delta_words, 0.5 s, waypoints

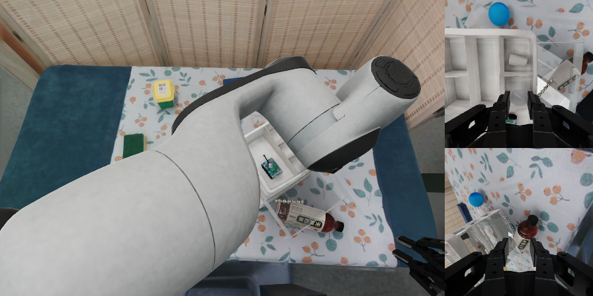R 425 672 31, -50 66 56, -1 64 -76, 30. L 198 591 238, -5 100 7, 54 9 -84, 24. Camera 845, -1 91 40, 100 1 0

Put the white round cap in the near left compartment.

R right 0 tipaway 0 L down 15 tipaway 0 close 24
